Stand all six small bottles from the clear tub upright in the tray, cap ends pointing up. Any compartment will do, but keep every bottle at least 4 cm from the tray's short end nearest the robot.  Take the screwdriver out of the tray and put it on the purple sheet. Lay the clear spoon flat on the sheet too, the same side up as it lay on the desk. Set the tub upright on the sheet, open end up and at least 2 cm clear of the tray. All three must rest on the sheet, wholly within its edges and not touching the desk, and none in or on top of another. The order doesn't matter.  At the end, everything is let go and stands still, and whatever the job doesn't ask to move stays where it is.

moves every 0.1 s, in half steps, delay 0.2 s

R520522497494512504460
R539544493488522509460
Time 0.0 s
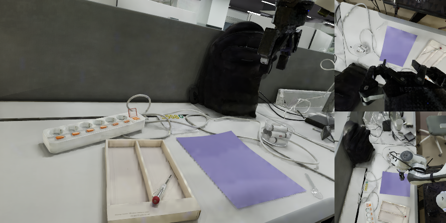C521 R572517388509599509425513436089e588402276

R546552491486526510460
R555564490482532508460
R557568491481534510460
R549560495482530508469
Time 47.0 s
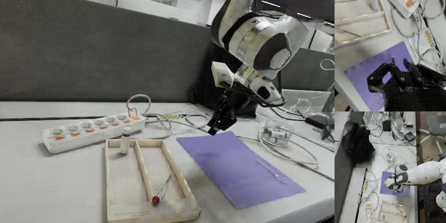C521 R548568401470594519506482598038e566419318

R576494526505496468500
R588496532505496463500
R571498526505496470500
R573502529503496469500
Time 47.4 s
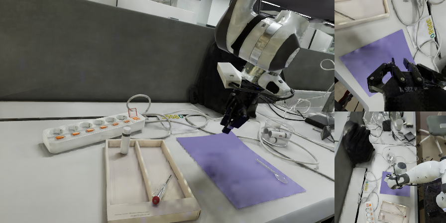C521 R560566405483597519501481598038e565419318

R577502533504494467500
R587500541505494463500
R568500540505494470500
R570500547505494470500
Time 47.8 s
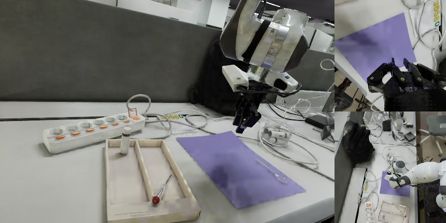C521 R572566407496598518496482598038e562420318

R575498551504494467500
R586498555505492463500
R569498549503494469500
R569498551503492469500
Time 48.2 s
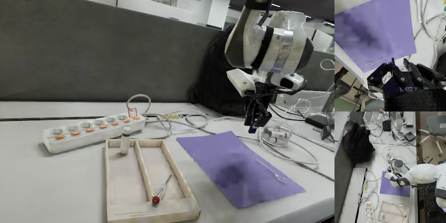C521 R583565411510598518492483598038e558423319

R572496552502492467500
R582494556500492464500
R567494550501492468500
R569496551499492468500
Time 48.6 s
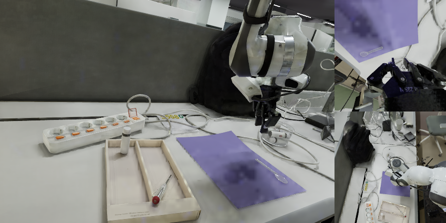C521 R595565415523595519487484598038e553428322

R571494551500492466500
R581492557499492463500
R564492551499492468500
R566492552497492467500
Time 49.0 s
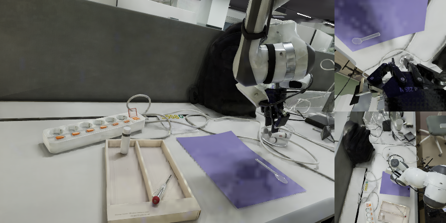C521 R606565420536591518483487598038e548435326

R569490555498492465500
R575488557497492463500
R564488553499492468500
R555488552498492471500
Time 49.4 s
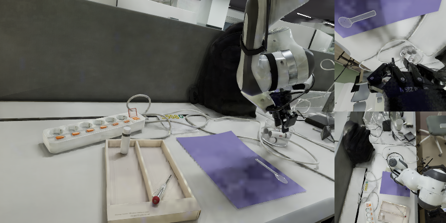C521 R618565424549586517480491598038e544443330

R544490548499492474500
R538488546498492476500
R533488544497492480500
R526488539498492482500
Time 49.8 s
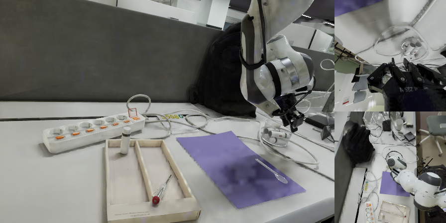C521 R628565428559579517478495597038e541452333

R519488537499494485500
R515490535500494487500
R513490535500494489500
R511490534500494489500
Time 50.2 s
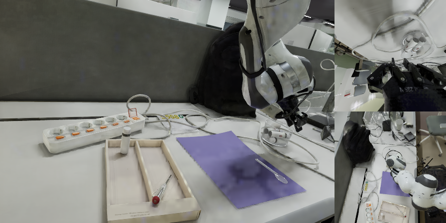C521 R633564430564575517477498597038e540458335

R511488534498494489500
R505488532499494491500
R500490530500494494500
R495490526500494496500
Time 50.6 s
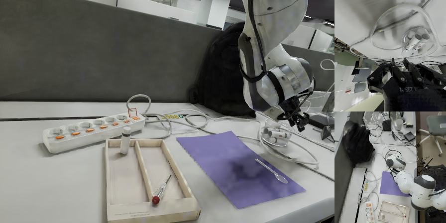C521 R636564431567572517477499597038e539461336

R491490524500494496500
R491490524499494497500
R489490524501494498500
R491492520
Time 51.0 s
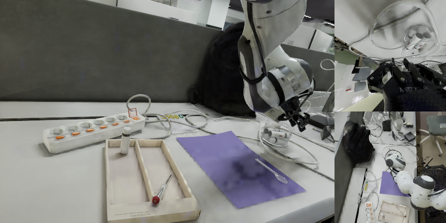C521 R637564432568571517476500597038e539462336

R493494512
R498496506
hold
hold
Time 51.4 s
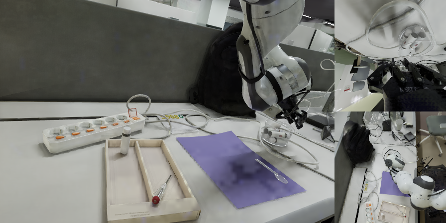C521 R636563435568571518475499597038e539462336

hold
hold
hold
hold
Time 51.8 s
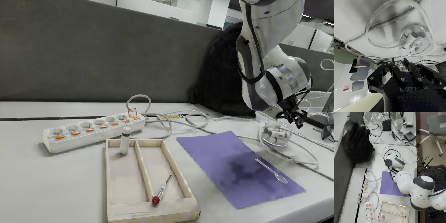C521 R636563435568571519474500597038e539463336

R500512496500500500488
R498524495500500500488
R498536495500500500490
R498544495
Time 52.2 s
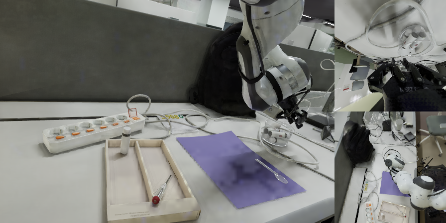C521 R636563435568571518474500596031e539463336

R496538499
R496536505
R497532509505502504500
R497532509507502505500
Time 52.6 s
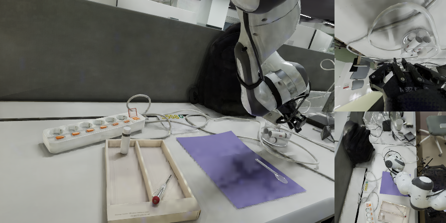C521 R636567433569570517473503596026e539465337

R498532510507502505500
R498534510507502505500
R498534510507502505500
R498532512509502505500
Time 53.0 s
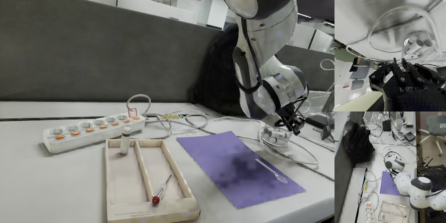C521 R636570433570570516473504596026e539467337

R498526512509502505500
R498520512509502505500
R498516512509502505500
R496514511509502505500
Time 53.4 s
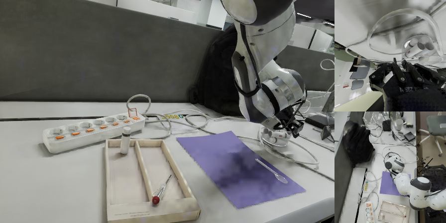C521 R636572433570570516473505596026e539469338

R497514509509502505500
R497514509509502505500
R499512508507502505500
R500508506505502504500
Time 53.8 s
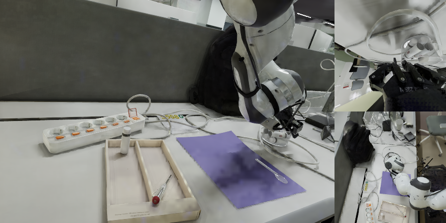C521 R636573433569570517473504596026e539470338

R500504504
hold
hold
hold
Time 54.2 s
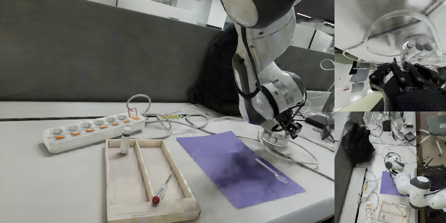C521 R636574434568571518474501597026e540470339

hold
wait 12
R499498497500500500474
R499498497500500500474
R499498497500500500477
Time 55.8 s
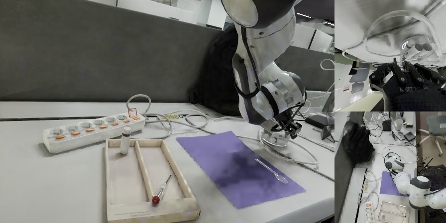C521 R636574435568571518474500597026e540470339

R499498497500500500487
R500500496500500500493
R500500496500500500493
R500498496500500500493
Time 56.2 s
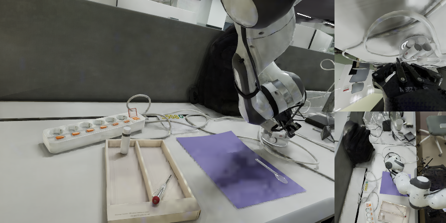C521 R636574435568571518474500597007e540470339

hold
hold
hold
hold
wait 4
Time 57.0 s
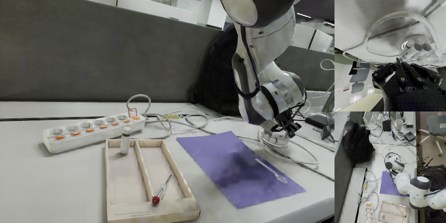C521 R636574434568571518474500597007e540470339

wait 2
R501496503
R503478503497500509494
R503460503494500515494
R505442504492496527494
R503430503489492534494
R496434500487482542494
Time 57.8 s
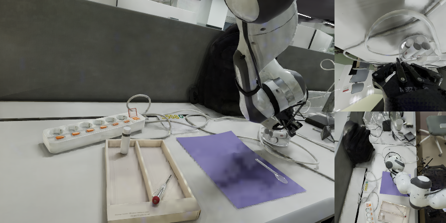C521 R636572434567572518474500596007e541466339

R489442500485474546494
R483452500483468547494
R480456501483462545494
R483456505482460542494
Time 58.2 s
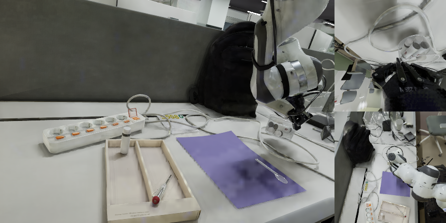C521 R637565434553583517466502594006e553451339

R485456505481460540494
R485460505481458535494
R486464510480454531494
R485472512481452527494
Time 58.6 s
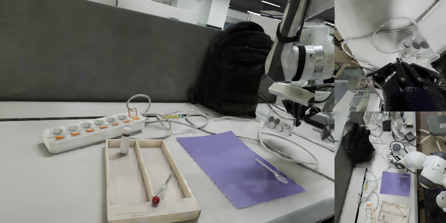C521 R635562433531594517449501586006e571437337

R483480511481450523494
R483486513480450520494
R482490515480450518494
R483492517479450516494
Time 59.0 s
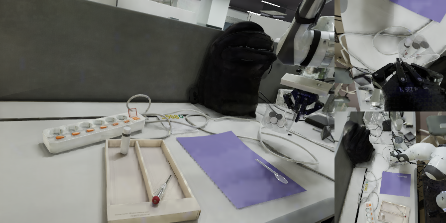C521 R631558433514598513430501571006e583431334

R484494520479450516494
R485496518481450512494
R485500518480450508494
R481506512483448505494
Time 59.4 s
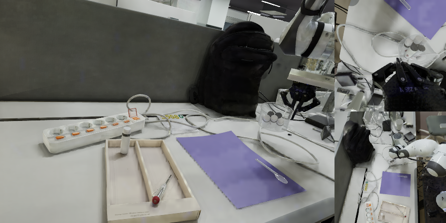C521 R626557433503600506414500551006e587431334

R476510506485448501494
R471512502487446500494
R468512499487446500494
R467510498487446500494
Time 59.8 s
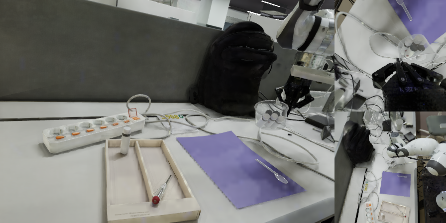C521 R620556434499600500403499526006e589431334

R467508498488448498494
R466504500488448498494
R463504501489448496494
R459502502489446496494
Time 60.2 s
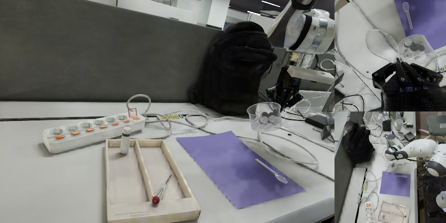C521 R611557433499600496400499498006e588432335

R456502503489446496494
R452502502489446494494
R453502500489446494494
R455504496490446492494
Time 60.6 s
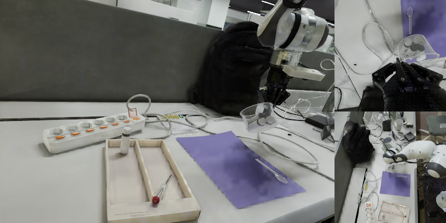C521 R602558433502600493405499470006e586432335

R457504490488448491494
R458506487488448491494
R458508482489448490494
R457508478491448490494
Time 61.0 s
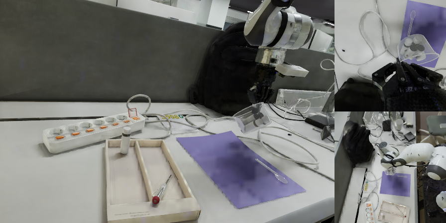C521 R591558432506599491417500444006e582432335

R454510475491448490494
R451510471491446488494
R449506471493446489494
R446504472496446488494
